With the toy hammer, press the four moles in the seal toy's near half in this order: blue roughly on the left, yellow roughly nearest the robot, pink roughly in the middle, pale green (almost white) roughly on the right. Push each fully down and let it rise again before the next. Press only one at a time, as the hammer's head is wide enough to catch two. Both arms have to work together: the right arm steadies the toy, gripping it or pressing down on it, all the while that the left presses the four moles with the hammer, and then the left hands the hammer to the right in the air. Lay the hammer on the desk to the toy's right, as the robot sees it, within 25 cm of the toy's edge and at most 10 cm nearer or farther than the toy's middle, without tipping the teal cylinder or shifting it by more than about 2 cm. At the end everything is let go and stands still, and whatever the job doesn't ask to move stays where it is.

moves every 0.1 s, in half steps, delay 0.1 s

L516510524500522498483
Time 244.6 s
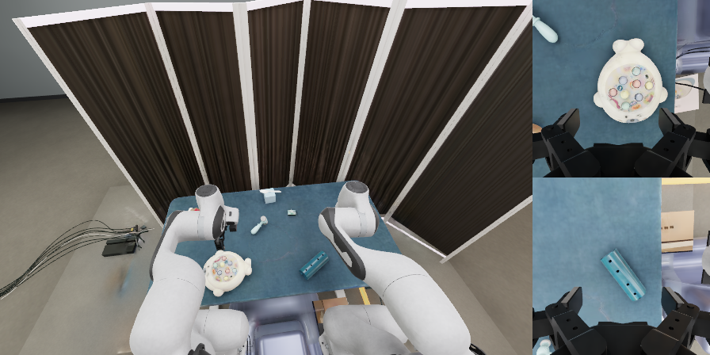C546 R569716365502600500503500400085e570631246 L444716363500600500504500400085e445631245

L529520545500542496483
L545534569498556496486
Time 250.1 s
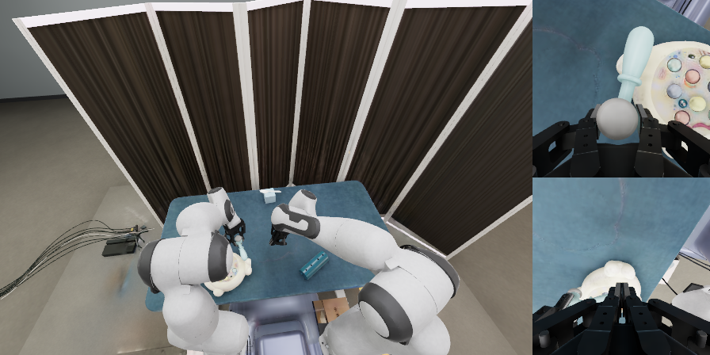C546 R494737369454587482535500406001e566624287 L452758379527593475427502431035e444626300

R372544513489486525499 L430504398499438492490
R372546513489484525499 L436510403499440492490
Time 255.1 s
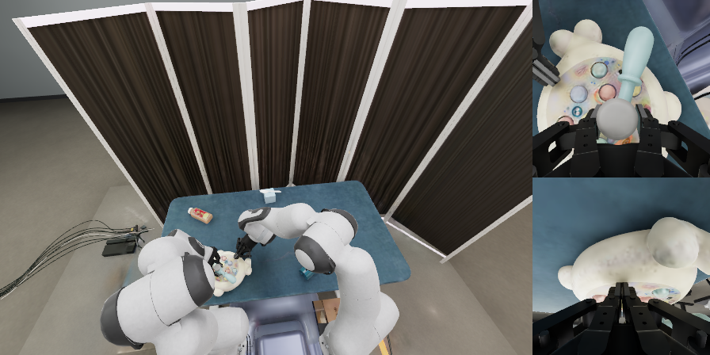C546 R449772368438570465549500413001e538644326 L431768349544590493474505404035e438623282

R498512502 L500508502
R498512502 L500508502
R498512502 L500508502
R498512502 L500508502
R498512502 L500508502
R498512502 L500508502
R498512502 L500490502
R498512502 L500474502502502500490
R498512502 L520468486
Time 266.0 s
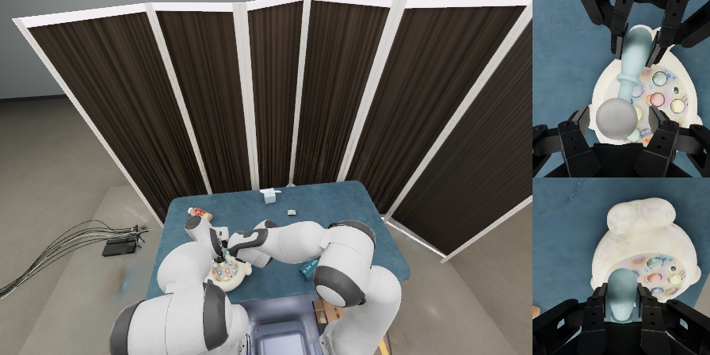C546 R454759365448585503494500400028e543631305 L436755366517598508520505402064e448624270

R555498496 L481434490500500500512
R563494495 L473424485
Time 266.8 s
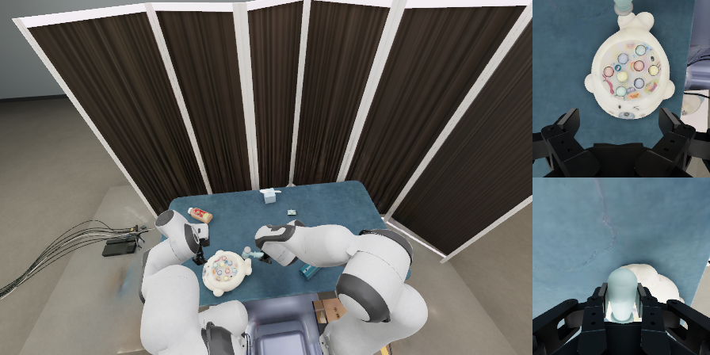C546 R486760364449586504494500400028e557625295 L420732356517598509520505402085e456630248

R589524493 L485494490
R571550493 L494498495
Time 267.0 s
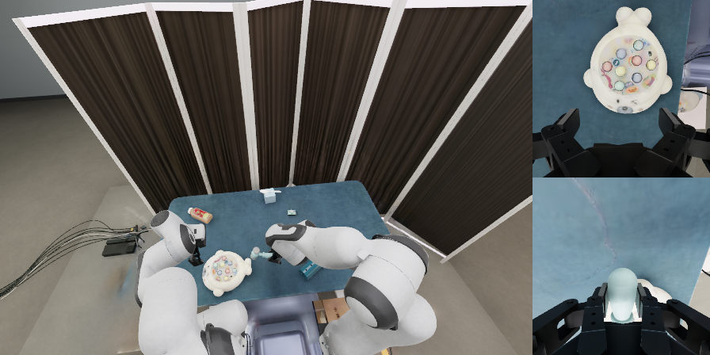C546 R497760363449586503494500400028e561624292 L417731355517598509520505402085e457631247

R533578495
R506582503
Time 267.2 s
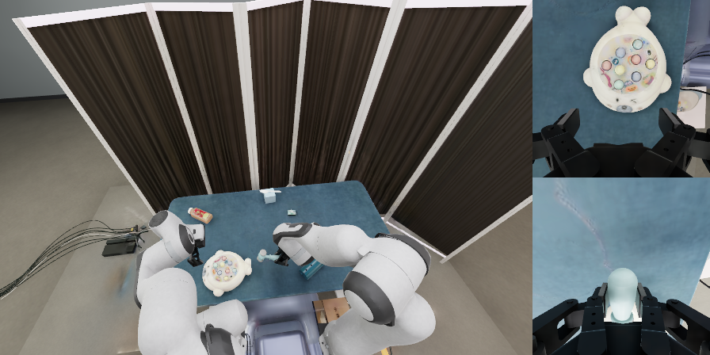C546 R504767362449586502494499400028e560625295 L417731354517598509520505402085e457631247

R491568507
R495556506
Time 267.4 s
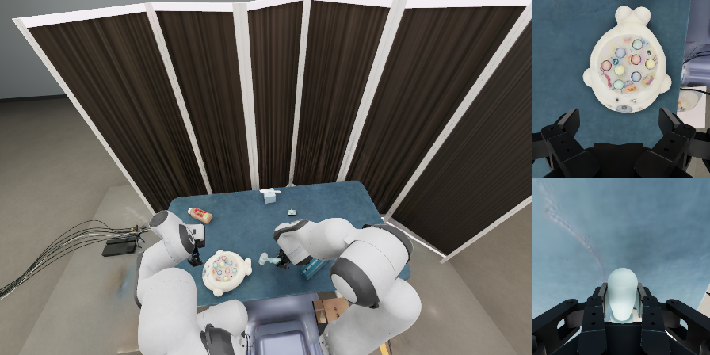C546 R504775362449586502495499400028e555627303 L417731354517598508520505402085e457631247

R500536502
R498526504
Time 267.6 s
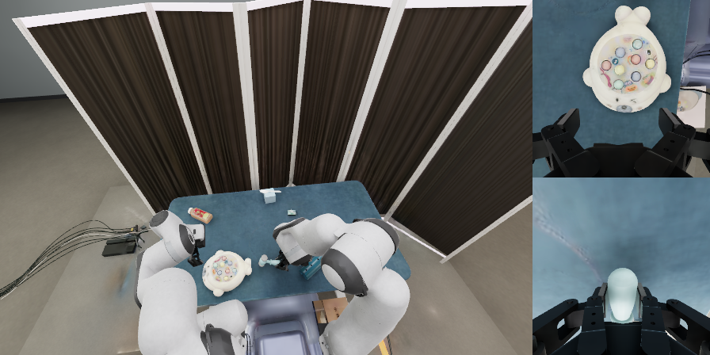C546 R504780362449586502495499400028e553629308 L417731354517598508520505402085e457631247

R498516504
R498512502
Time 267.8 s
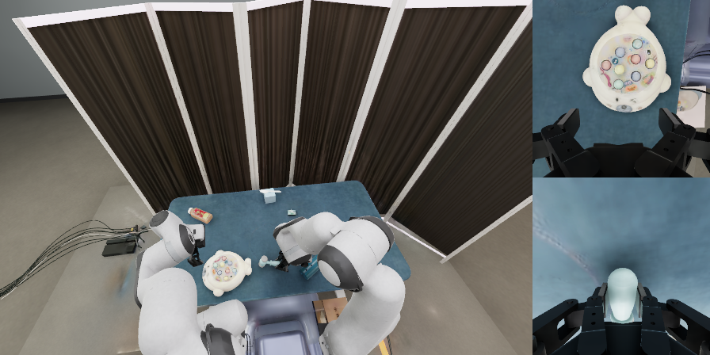C546 R504783362449586502495499400028e551631311 L417731354517598508520505402085e457631247

R500506500
hold
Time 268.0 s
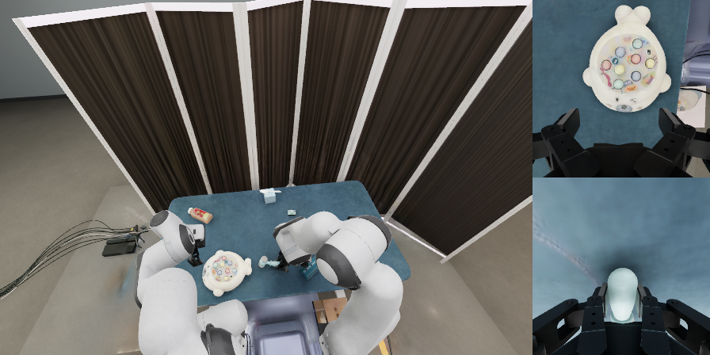C546 R504784362449586502494499400028e550631312 L417731354517598508520505402085e457631247

hold
hold
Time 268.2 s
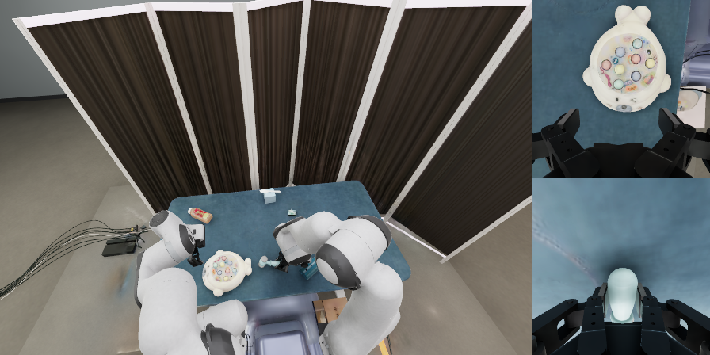C546 R504784362449586502494499400028e550631312 L417731354517598508520505402085e457631247

R500502502500500500534
R500502502500500500534
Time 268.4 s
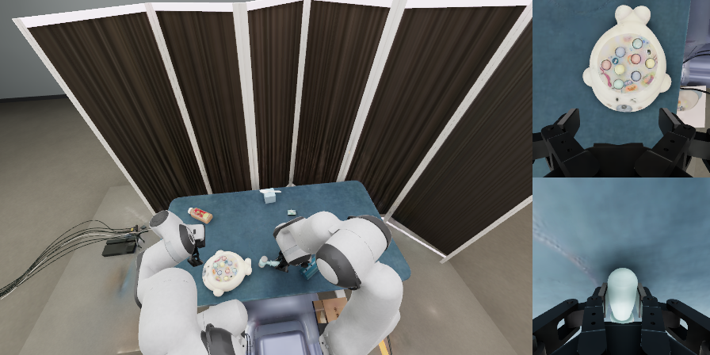C546 R504784362449586502494499400029e550631312 L417731354517598508520505402085e457631247

R500500502500500500533
R500496502500500500524
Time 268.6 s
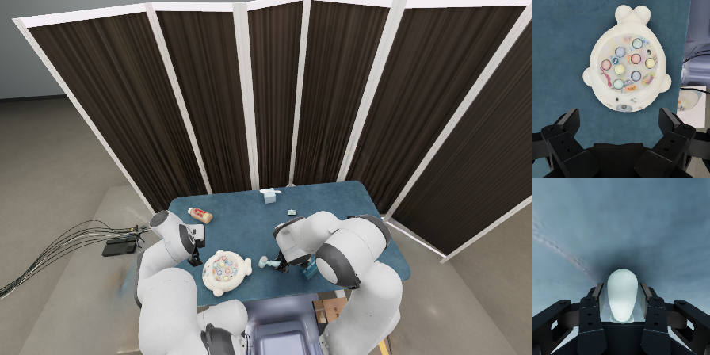C546 R504784362449586502495499400043e550632313 L417731354517598508520505402085e457631247

R506474501500500500515
R512456497500500500506
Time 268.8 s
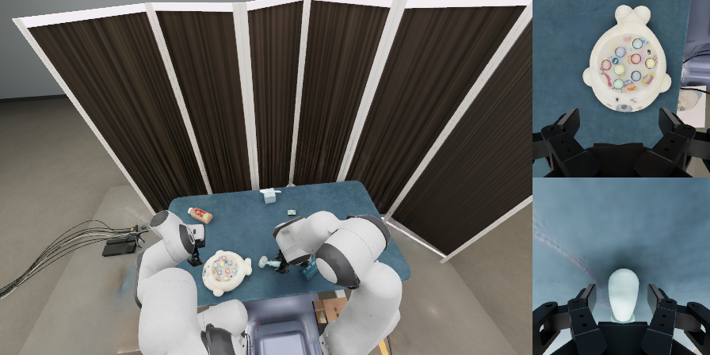C546 R504784363449586502495499400059e551631312 L417731354517598508520505402085e457631247

R523424496
R527410493
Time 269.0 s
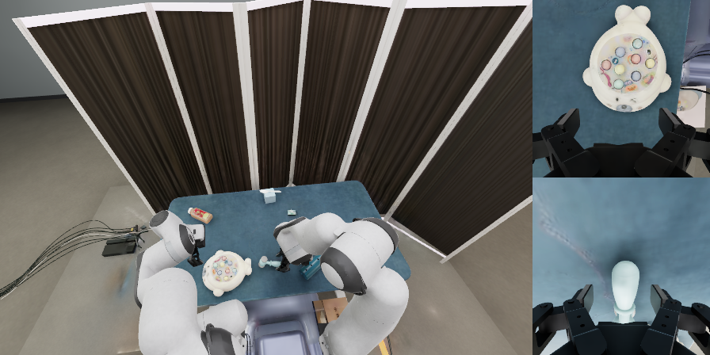C546 R505778363449586503494500400062e554629306 L417731354517598508520505402085e457631247

R527404493
R525410491
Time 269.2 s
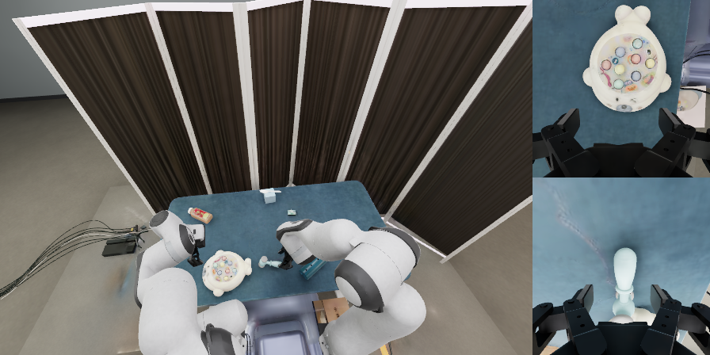C546 R508768363449586503494500400062e560625296 L417731354517598508520505402085e457631247

R521434492
R517452496
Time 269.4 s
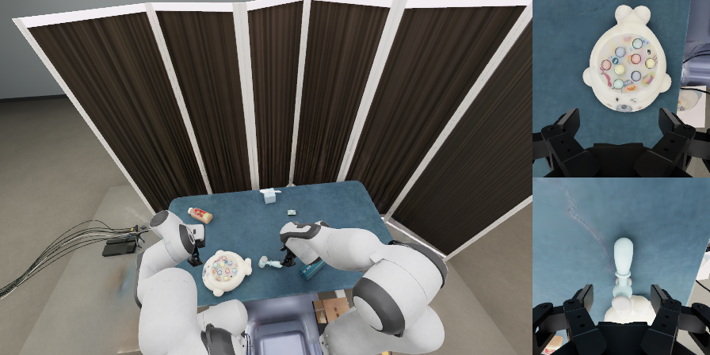C546 R510759363449586503494500400062e566623286 L417731354517598508520505402085e457631247

R508482497
R504496496
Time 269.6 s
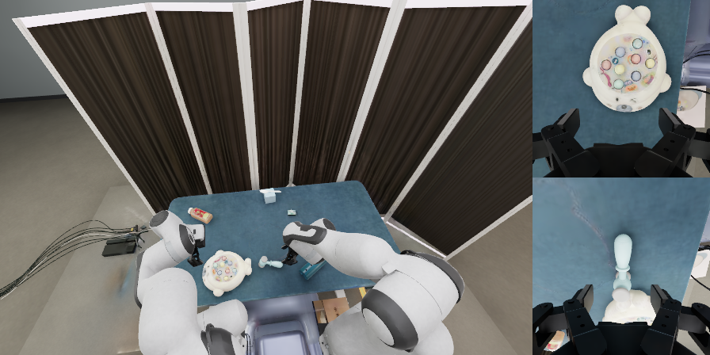C546 R511756362449586503494500400062e569623282 L417731354517598508520505402085e457631247

R500502496
hold
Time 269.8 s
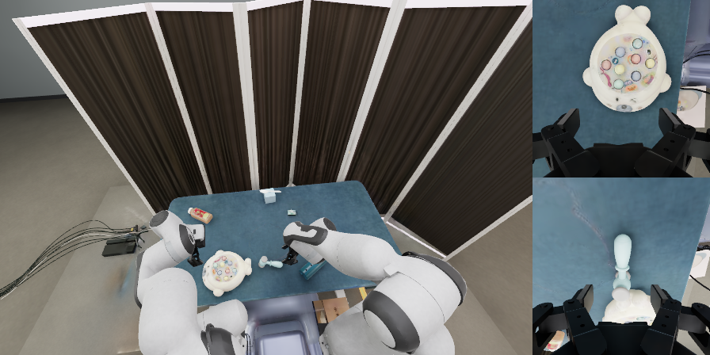C546 R512755362449586503494500400062e569623281 L417731354517598508520505402085e457631247

hold
hold
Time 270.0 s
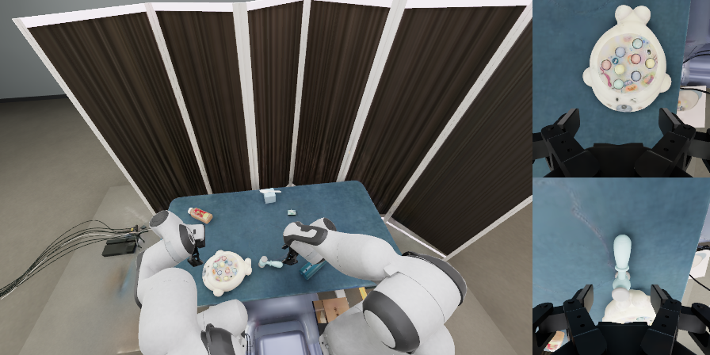C546 R512755362449586503494500400062e569623281 L417731354517598508520505402085e457631247

hold
hold
